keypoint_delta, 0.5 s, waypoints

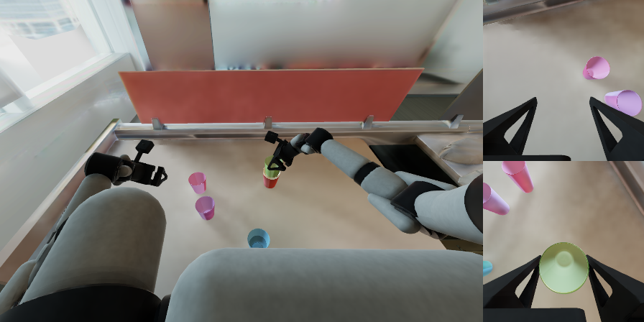R 128 552 533, -53 82 20, 39 2 92, 74. L -330 523 440, 16 82 55, 96 0 -27, 89. Base. Camera 706, 0 72 70, 100 1 0

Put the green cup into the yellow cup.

R499536499505500511495500488 L500500500500500500500500500 B500500500
